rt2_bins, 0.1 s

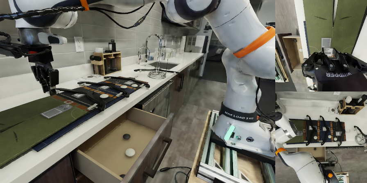R 620 438 322, -1 0 -100, 100 5 -1, 42. Camera 80 649 523, 50 -78 -37, -83 -55 3

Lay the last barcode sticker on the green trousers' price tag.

0 128 131 121 128 128 128 162
